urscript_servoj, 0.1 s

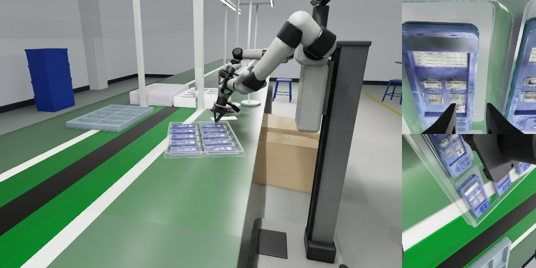R joints -16 70 -2 -93 -70 -76 0, 440 -325 212, 27 59 -76, 7 78 63, 89. L joints -32 -15 -63 -64 -77 -7 -82, 441 -189 52, 24 8 -97, -31 95 0, 20. Camera 130 1278 477, 25 -91 -32, -96 -26 0
servoj([-0.2834, 1.2204, -0.0374, -1.6254, -1.2251, -1.3327, 0.0036]) # right
rq_move(3) # right
servoj([-0.5505, -0.2680, -1.1044, -1.1152, -1.3474, -0.1215, -1.4312]) # left
rq_move(197) # left

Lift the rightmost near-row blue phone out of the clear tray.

servoj([-0.5450, -0.2768, -1.1079, -1.0755, -1.3693, -0.1553, -1.3823]) # left
rq_move(196) # left
